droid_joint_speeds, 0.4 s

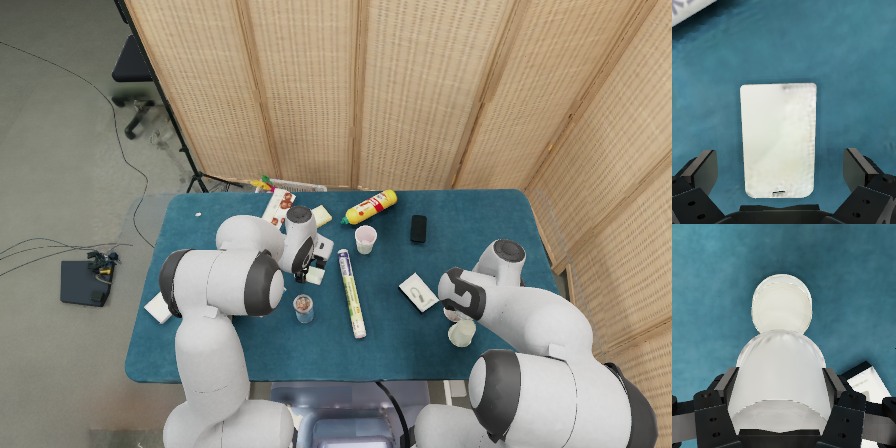R joints -11 -11 -2 -159 -1 148 118, 374 -335 145, 0 0 -100, -8 100 0, 54. L joints 3 25 -12 -130 11 154 42, 524 159 39, 0 0 -100, -97 26 0, 85. Camera -84 22 1249, 55 4 -83, 5 -100 -1

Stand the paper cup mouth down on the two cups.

[0.00, 0.04, 0.00, -0.03, 0.00, 0.07, -0.01, 0.36, -0.02, 0.09, 0.02, 0.03, 0.04, 0.06, -0.03, 0.13]
